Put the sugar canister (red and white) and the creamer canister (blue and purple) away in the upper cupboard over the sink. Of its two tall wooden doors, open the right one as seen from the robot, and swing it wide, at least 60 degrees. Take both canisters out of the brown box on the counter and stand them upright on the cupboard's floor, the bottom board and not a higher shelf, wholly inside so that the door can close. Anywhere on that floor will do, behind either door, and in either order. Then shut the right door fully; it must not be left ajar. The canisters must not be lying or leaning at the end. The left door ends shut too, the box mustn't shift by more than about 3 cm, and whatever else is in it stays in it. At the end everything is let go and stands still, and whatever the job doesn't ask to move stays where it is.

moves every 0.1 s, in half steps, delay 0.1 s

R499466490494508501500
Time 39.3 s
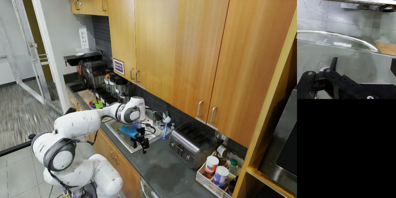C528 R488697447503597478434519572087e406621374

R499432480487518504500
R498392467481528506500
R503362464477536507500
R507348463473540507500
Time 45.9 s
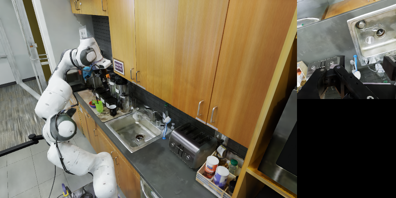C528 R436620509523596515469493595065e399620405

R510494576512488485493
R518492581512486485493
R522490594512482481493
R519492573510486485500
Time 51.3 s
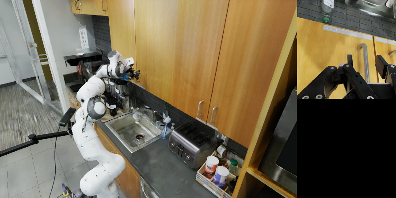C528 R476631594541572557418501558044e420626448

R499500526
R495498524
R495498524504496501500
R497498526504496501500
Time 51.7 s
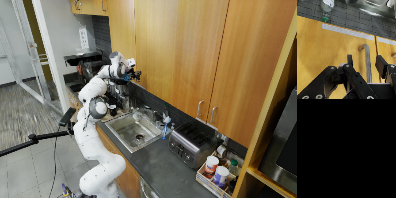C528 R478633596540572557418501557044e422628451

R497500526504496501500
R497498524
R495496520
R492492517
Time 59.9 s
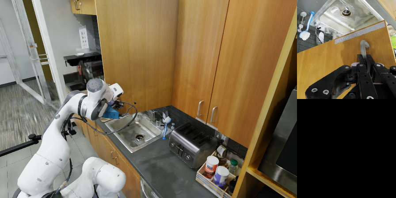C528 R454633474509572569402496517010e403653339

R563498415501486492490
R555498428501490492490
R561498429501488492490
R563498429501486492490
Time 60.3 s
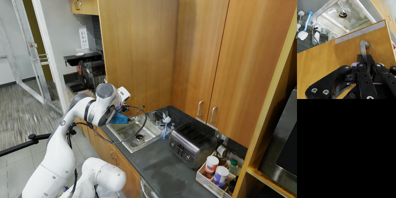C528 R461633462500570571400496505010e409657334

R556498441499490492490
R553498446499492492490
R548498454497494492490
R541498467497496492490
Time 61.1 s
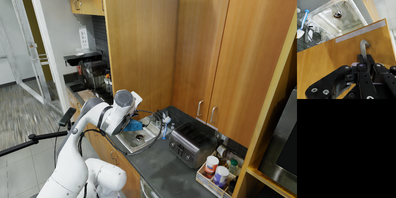C528 R470633451491569572400496491020e416659330

R513498496495508489510
R513496496495508489500
R511494495495508489500
R511494495497508490500
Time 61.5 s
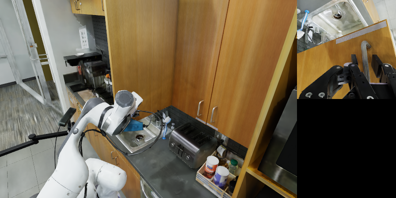C528 R471634451491570571400496491030e415659330

R506492497497506492500
R504492497499504494500
R504492499
R502494500
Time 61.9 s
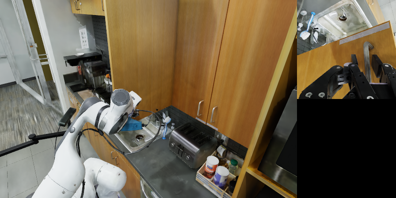C528 R472633451497571570400500495030e413659331

R502496486500498502500
R503498474498498504500
R505500464497496506500
R503500462497496506500
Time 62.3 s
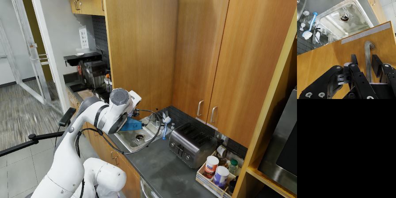C528 R473633449497571570400501496030e412659332

R501502464497496506500e494504501
R498504467498496504500e490504503
R498504469
R498504471
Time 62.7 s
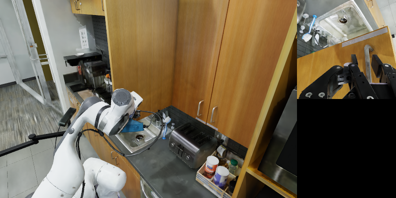C528 R474632445496572569400500495030e412659332

R498504471498496504500
R495506477499496504500
R496506481499496504500e489502505
R496506487e489502505
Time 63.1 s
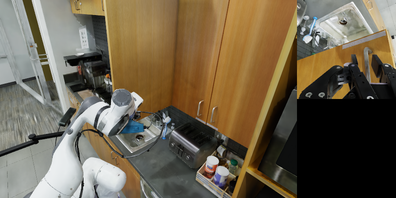C528 R474632442496572569400500494030e411659332

R495506489
R493504493
R491504495
R490502497501496504500
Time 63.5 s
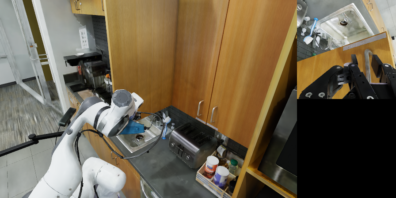C528 R474633441496573568400500494030e410659333

R492500499
R492498499
R494498501
R494498501
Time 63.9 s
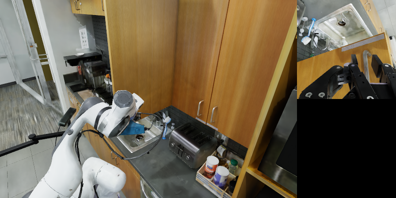C528 R474633441494573568400498493030e410659333

hold
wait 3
R521518491496500501500
R542534483494500503500
R564552476491500505500
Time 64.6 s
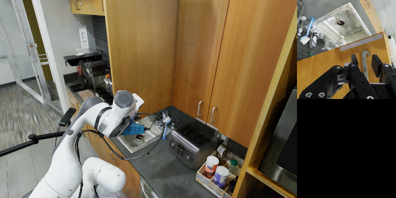C528 R474633441493572569400497492030e410659333

R580566474489500505500
R586574475487500504500
R567562484490500503500e509474507
R562564486490500501500e505476509
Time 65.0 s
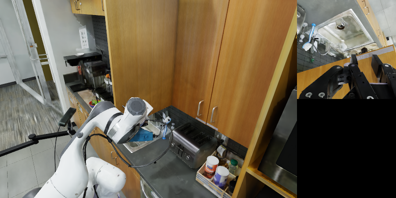C528 R483640436489573567401494492030e411658332

R565570484490500499500
R573580481490502499500
R560566486492502499500
R562570492494502497500
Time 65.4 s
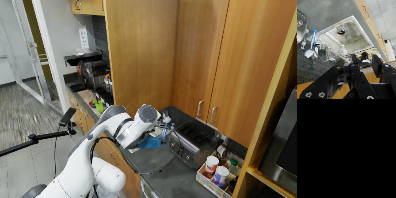C528 R490648433487575565401491490030e412657333

R563574496495502495500
R569584495497502494500
R557570499497502494500
R556576501499502494500e502496502
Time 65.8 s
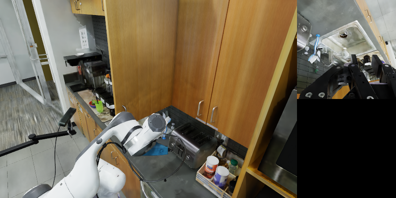C528 R499659431487574566401491490030e413656332

R556580503499504494500e500496502
R562592504499504492500
R550578504497504494500
R547580510499502492500
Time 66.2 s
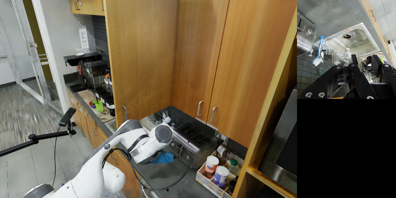C528 R505667431488573567401492490030e413657332

R549582514499502492500
R552592517501504490500
R542578515501502492500
R542580517503504492500
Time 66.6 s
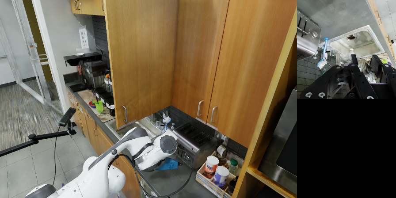C528 R511677432490571570401494491030e414657332

R548580518505506491500
R556588521507506491500
R542574517503504492500
R550568518507508491508
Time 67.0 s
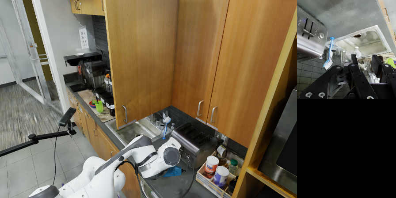C528 R518687433493567574400497494030e416658331

R562562518509510491508
R576566520513512490508
R558554519509508491500
R562554522509510493508
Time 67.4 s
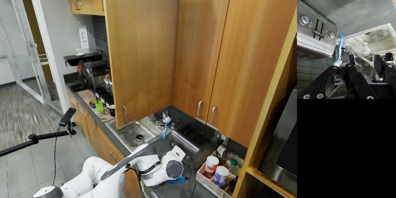C528 R527695434500561579400500500038e418658330

R568552523511514493508
R578558522513518492508
R558550519509512493500
R558550519511514493508
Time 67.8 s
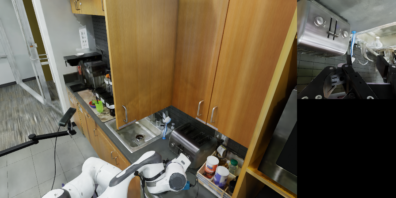C528 R537702434508553584400501508046e424659328

R564546518511516493508
R577550516513520494508
R558542518509514495500
R563540514507514495508
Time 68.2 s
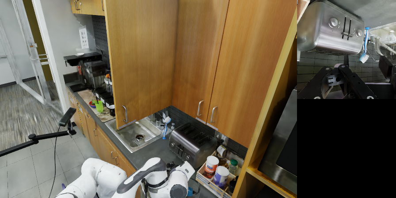C528 R548709434519545587402501520054e431661325

R574536507504516497508
R587536501504520497508
R568530505502514496500
R570528503501512496508
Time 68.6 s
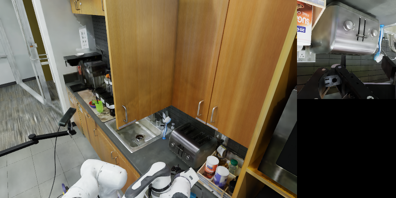C528 R557714433527541587404500529062e438663324

R575526497499514496508
R586526491498518498508
R569520497496512498500
R571520497496512498508
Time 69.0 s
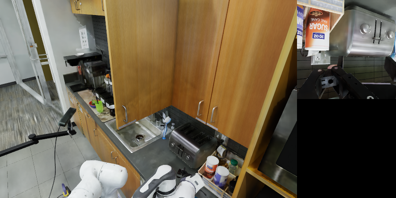C528 R568718430534539585407499538070e446665323

R577518494494514499508
R586520489494518499508
R569516495496514501500e559498510
R571516495496516501508e563498512
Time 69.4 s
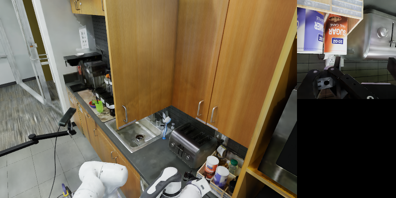C528 R578721426541540582411500545078e453666323

R577514494496518501508
R582516490496518501508
R569512497496514499500
R563508500496512499500
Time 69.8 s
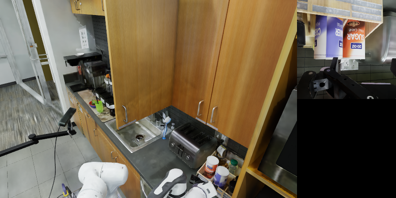C528 R589725422549540578415499553086e460666324

R554504503496512499500
R548502504496510499500
R541502507496510499500
R535500509496508499500
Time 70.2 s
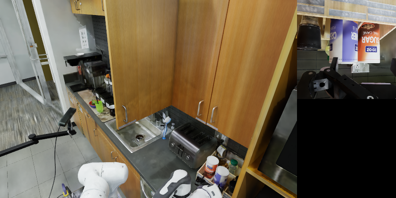C528 R597727418554541574419499559086e465667326

R527496513496504499500
R522496515496504499500
R520494515
R522496515498504500500
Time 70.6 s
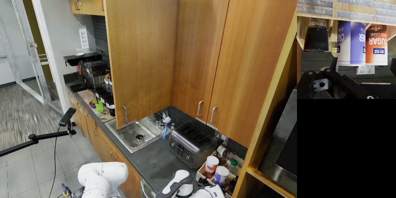C528 R600728417555541572421500561086e468667326

R522496515
R522496517498504500500
R518494518
R513492522
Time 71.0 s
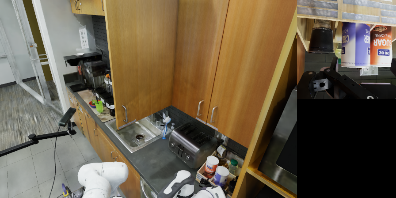C528 R602728416557542571422500562086e469667327

R507490523
R505490523
R505490523
R505490523
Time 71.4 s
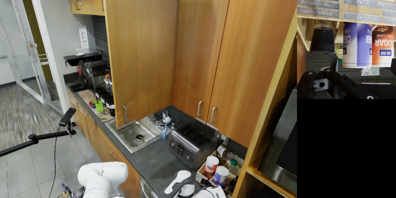C528 R603729416557542571422500563086e470667327

R503490521
R502492514
R501494506
hold
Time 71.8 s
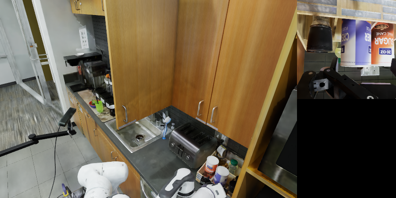C528 R604728419557543570422500563086e472665328

R499498496
R499498496
hold
hold
hold
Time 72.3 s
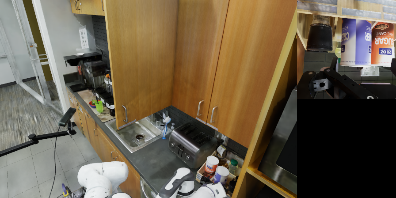C528 R604727419557543570422501563086e472665329

hold
hold
R498498504
R497498506
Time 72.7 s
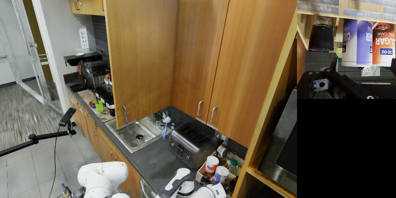C528 R604727418557543570423501563086e472665329

R497500506
R515506524
R533512542
R552516563
R571522576
R585524579502500500500
R583520575
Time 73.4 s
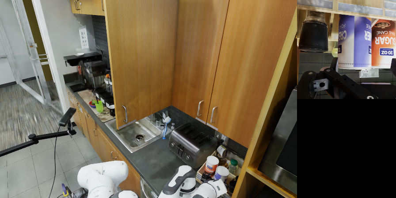C528 R608729426556543571421500562086e479665332

R578516564
R565512545
R553508531
R538506517
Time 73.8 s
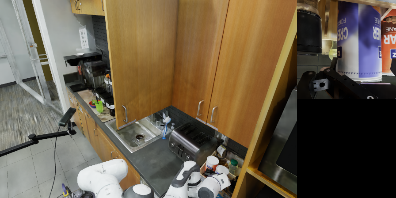C528 R616731436555544571421500561086e490667338

R529504510
R521504507504504499460
R518504504504504499460
R517502506504504501460
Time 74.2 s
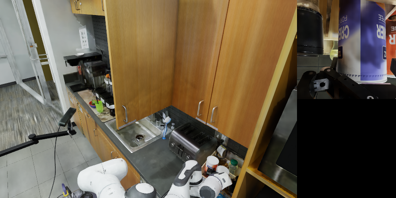C528 R619731437555543571421500561076e493668340

R513504508502502500460
R513504508502502500460
R513504510502502498460
R511502509
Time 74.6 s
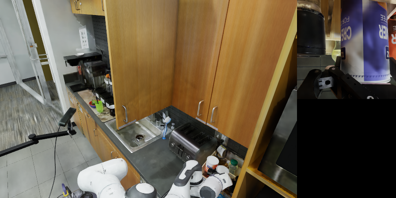C528 R619731437556543571422499562076e493668340

R507502507
R504504502
hold
R504490497
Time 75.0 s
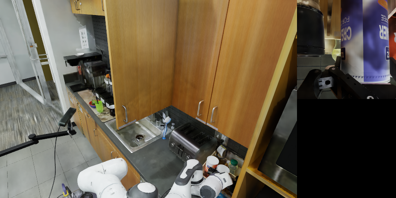C528 R620731439557542571422499563076e495668341

R510474497
R516436498
R520398499498502500490
R515362494500502498490
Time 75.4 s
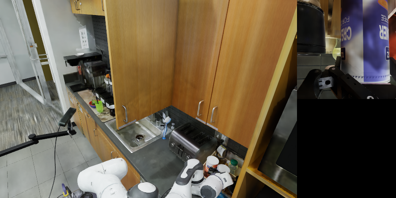C528 R622728439557541571422499563076e495667341

R503344490
R488362482500500500490
R475386475500498500490
R473430476
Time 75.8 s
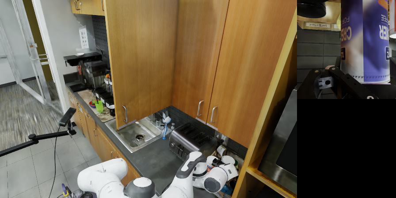C528 R625710439559537572422500563076e493663342

R472462482
R473482492
R474486501
R475484503
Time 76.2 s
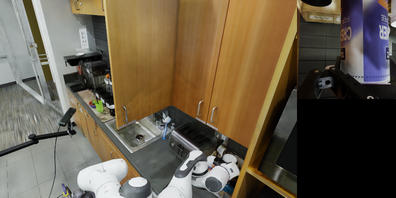C528 R625706437559536573422500563076e490660340

R478484499
R485488494
R491494493
R497500494
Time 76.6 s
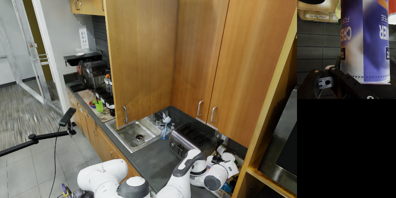C528 R622703437558537573422499562076e488658340

hold
R504502502
R504502502
R506502501
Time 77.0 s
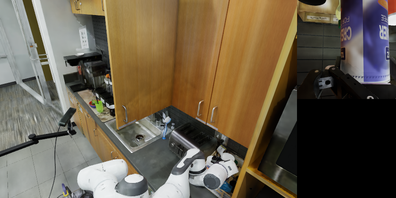C528 R621703437558538572422500562076e487656340

R506502501
R506502501
R506502501
R506500503
R506500503
R506498503
R506498501
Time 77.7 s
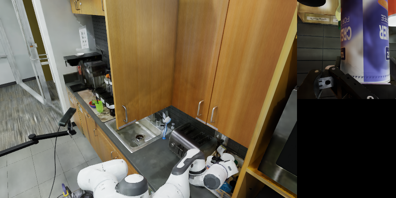C528 R621704437557539572422499562076e487656340

R506498499
R506498499
R504498499
hold
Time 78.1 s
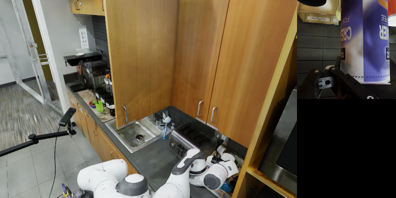C528 R622704437558539572422500562076e488656341

hold
hold
hold
hold
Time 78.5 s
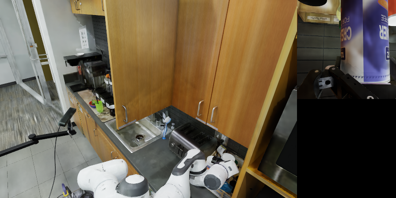C528 R622704437558538572422499562076e488657340

hold
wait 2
R477494487502498496490
R455492472507494493490
R427492458509492491490
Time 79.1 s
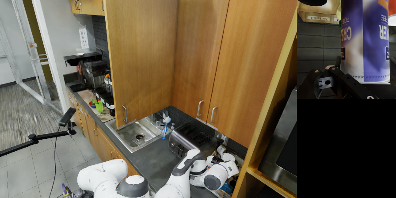C528 R622704436558538572422500563076e487658339

R403494451511490489490
R385496451513486490490
R397496467511488491490
R393498482509486495490
